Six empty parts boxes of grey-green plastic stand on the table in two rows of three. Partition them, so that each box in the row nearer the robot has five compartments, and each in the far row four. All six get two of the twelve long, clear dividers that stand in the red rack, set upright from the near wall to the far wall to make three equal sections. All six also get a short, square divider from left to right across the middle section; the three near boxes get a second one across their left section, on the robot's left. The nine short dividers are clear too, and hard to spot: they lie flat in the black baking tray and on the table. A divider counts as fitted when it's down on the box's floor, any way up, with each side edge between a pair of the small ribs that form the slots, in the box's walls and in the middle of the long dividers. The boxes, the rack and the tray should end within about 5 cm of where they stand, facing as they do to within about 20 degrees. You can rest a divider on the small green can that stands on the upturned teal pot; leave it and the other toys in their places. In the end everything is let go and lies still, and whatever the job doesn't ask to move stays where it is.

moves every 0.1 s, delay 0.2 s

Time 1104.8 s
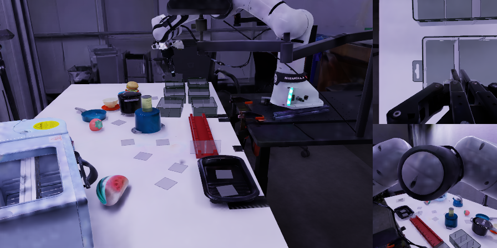C522 R479613714523597505509503400007e545510632

hold
hold
hold
hold
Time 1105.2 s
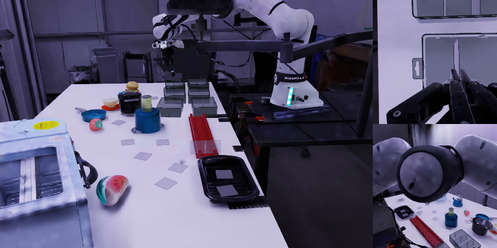C522 R479612714521598502509501400007e546510632

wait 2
R504501501501500499493
R507501501502500498493
R507501501502500498493
R510501502502500497493
R512500503503500495493
R514500503503500495493
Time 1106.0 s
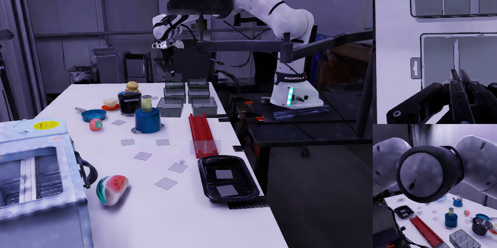C522 R479613713521598502509500400007e546510632

R513500503503500495493
R512500503503500495493
R511501503503500495493
R509501504504500496493
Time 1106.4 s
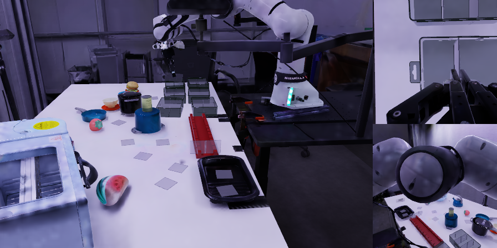C522 R480613713522597501508499400007e546510632

R508503505504500496493
R507503505504500497493
R506504505504499495493
R504503505505499493493
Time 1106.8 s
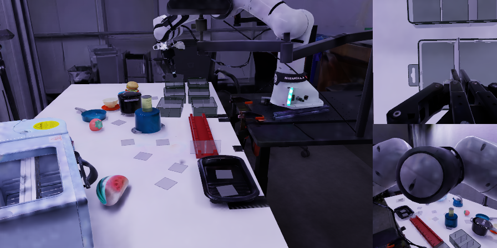C522 R481614713523597501508499400007e546510633

R502503506505499490493
R499502506505500489493
R497503508506500490493
R496504510507501492493
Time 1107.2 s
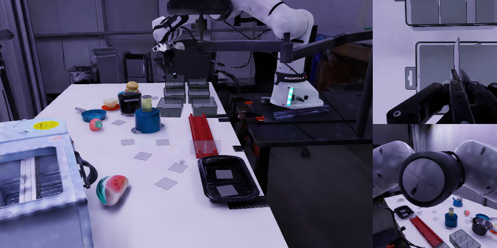C522 R482615712528596500509498400007e545513633

R497504511507501494493
R498502511506501495493e498530500
R499500510506501496493
R499498509506501497493e499513499
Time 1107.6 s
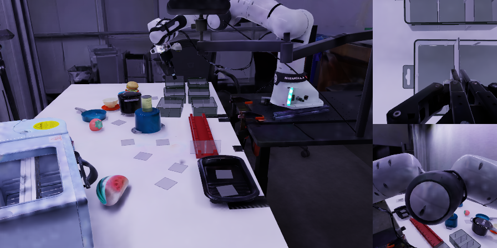C522 R481617711533594501509497400007e544523633

R498498507505501498493e499505499
R500497507505501498493
R500498506504501499493e499499498
R501499504503500499493
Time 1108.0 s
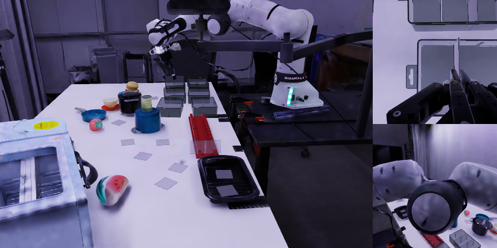C522 R481617713535594502509499400007e544528633

R501500502
hold
hold
hold
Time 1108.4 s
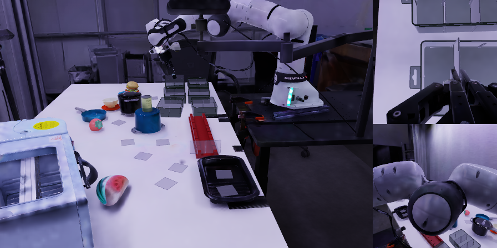C522 R481616714536593505509502400007e544528633

R501501501
hold
R501500500500501500493
R501499500
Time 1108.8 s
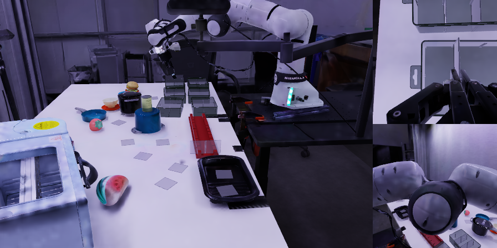C522 R481616714536593505509502400007e544528633

hold
hold
hold
hold
